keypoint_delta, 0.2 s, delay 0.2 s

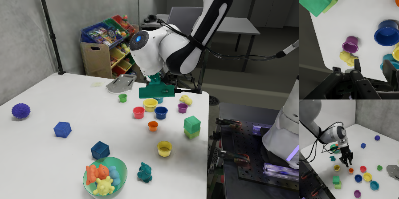R 77 445 721, 32 83 46, -94 22 27, 38. Camera 659, 0 55 83, 100 0 0

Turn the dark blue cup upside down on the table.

R456631532525485488558460533
